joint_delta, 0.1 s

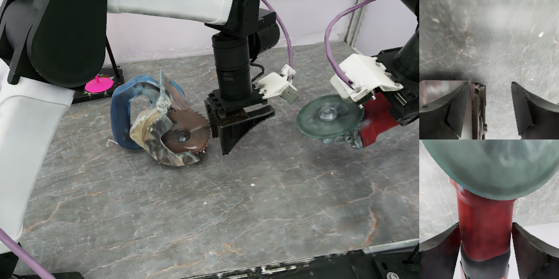R joints 9 63 53 -65 -5 -97, 224 -291 149, 24 13 -96, 92 27 27, 62. L joints -49 131 111 -70 9 29, 267 -15 61, -12 -12 -99, -97 -21 14, 57. Camera -144 24 441, 73 -2 -68, -6 -100 -4

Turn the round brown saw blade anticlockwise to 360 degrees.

R500499500500500500459 L505496490499461490499
